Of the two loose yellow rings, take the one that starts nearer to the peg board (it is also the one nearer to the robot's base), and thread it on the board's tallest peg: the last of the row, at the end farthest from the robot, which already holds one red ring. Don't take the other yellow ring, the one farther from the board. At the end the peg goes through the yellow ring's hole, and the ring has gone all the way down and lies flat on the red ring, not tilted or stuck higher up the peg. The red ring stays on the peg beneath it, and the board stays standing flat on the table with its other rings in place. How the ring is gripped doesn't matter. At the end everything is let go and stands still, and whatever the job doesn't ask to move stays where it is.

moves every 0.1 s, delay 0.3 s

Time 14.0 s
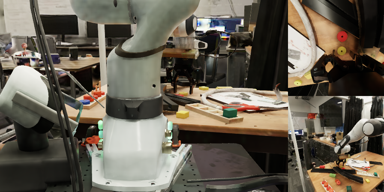C512 R540571597500600500411500545058e509446498

R500499499500500500460
R500499499500500500460
R500499499500500500460
R500499499500500500460
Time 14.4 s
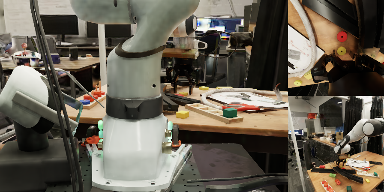C512 R540571597500600499411500545052e509446498

R500500499500500500464
R500499499500500500465
R500499499500500500465
R500497499
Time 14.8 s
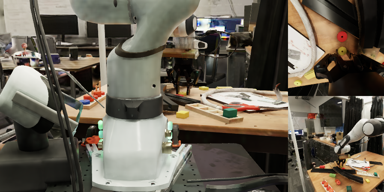C512 R540571597500600499411500545035e509446498

R500494499
R500488499
R499482499
R498471498
R497462498
R489452496
R482446494
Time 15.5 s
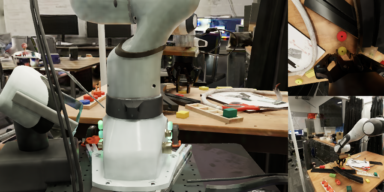C512 R540569597500600499411500545035e509445497

R467450490
R455458486
R444474482
R439487479
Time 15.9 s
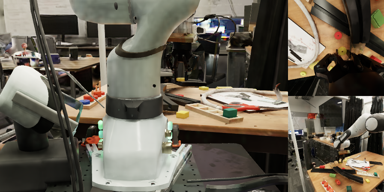C512 R535553598499600500411499545035e506438493

R438497478
R439501479
R440502482
R440502484
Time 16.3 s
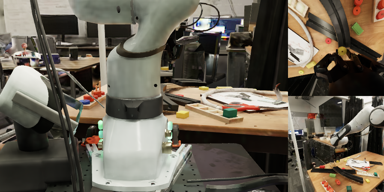C512 R519546596499600499411499545035e501432488

R440501485503499499490
R440500485503499499490
R441500485503500499490
R442499486503500499490
